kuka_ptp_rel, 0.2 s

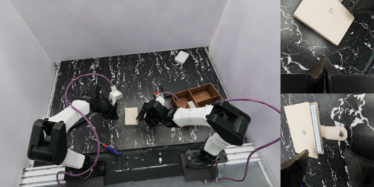R joints 51 90 37 5 8 65, 231 -11 34, 53 42 -73, -13 -82 -56, 65. L joints -17 86 49 -31 39 26, 244 134 65, 8 -69 -72, -79 -48 38, 0. Camera -143 26 891, 54 -4 -84, -10 -99 -2

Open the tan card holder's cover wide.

R: PTP_REL {A1 -1.37, A2 -0.12, A3 -0.88, A4 1.54, A5 -2.82, A6 -1.42}
R: GRIP(66.3)
L: PTP_REL {A1 0.44, A2 -1.52, A3 -3.56, A4 4.65, A5 -0.19, A6 -8.57}
